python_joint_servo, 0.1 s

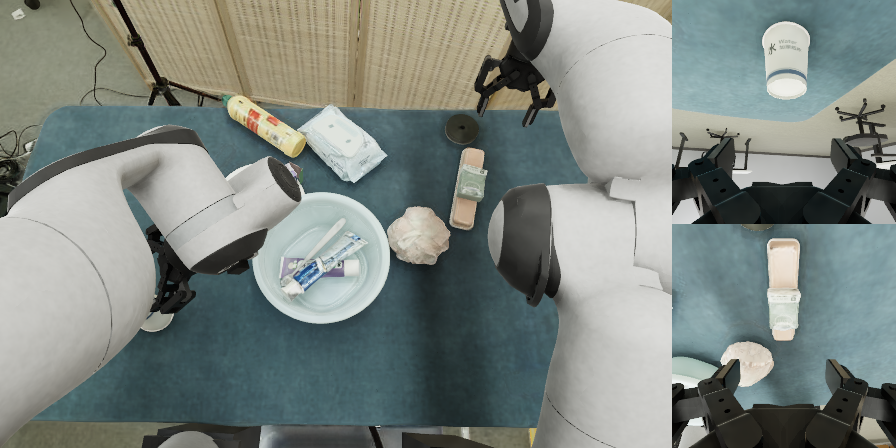R joints 3 51 -16 -53 14 74 -42, 646 -286 213, -46 10 -88, -21 -98 0, 75. L joints 13 -6 -28 -152 39 105 -16, 302 322 178, -30 74 -60, -93 -38 0, 85. Camera 144 4 860, 38 1 -93, 6 -100 1
right.servo_j([0.061, 0.889, -0.281, -0.922, 0.247, 1.298, -0.737])
right.gripper.move(0.075)
left.servo_j([0.223, -0.105, -0.485, -2.650, 0.677, 1.839, -0.283])
left.gripper.move(0.085)

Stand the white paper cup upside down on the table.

left.servo_j([0.227, -0.093, -0.484, -2.645, 0.680, 1.845, -0.286])
